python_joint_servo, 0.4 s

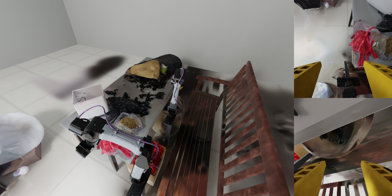R joints -82 121 95 -65 -1 -63, 53 -703 66, 1 2 -100, -33 -94 -2, 76. L joints 12 78 97 -84 6 12, 274 351 309, 44 -2 -90, -3 -100 1, 93. Camera -168 540 950, 35 -68 -64, -89 -45 0
right.servo_j([-1.437, 2.104, 1.659, -1.142, -0.010, -1.100])
right.gripper.move(0.076)
left.servo_j([0.208, 1.362, 1.696, -1.468, 0.106, 0.213])
left.gripper.move(0.093)

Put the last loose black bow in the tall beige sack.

right.servo_j([-1.439, 2.091, 1.682, -1.173, 0.007, -1.117])
